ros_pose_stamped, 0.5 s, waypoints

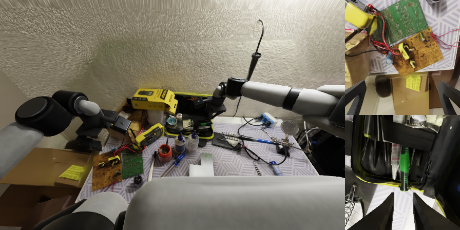R 534 -140 94, 0 8 -100, 99 11 1, 23. L 331 299 199, 1 1 -100, -98 19 -1, 90. Base. Camera 63 64 592, 69 0 -72, -1 -100 0
right_pose: {position: {x: 0.5343, y: -0.1395, z: 0.0940}, orientation: {x: -0.668, y: -0.743, z: -0.030, w: 0.028}}
right_gripper: {position: 0.0229}
left_pose: {position: {x: 0.3309, y: 0.2988, z: 0.1993}, orientation: {x: -0.638, y: 0.770, z: 0.000, w: 0.005}}
left_gripper: {position: 0.0896}
base: {forward: 0.0000, left: 0.0000, turn_left: 0.000}

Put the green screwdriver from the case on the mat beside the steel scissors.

right_pose: {position: {x: 0.5342, y: -0.1384, z: 0.0856}, orientation: {x: -0.664, y: -0.746, z: -0.029, w: 0.026}}
right_gripper: {position: 0.0235}
left_pose: {position: {x: 0.3313, y: 0.2985, z: 0.1997}, orientation: {x: -0.635, y: 0.772, z: -0.002, w: 0.007}}
left_gripper: {position: 0.0897}
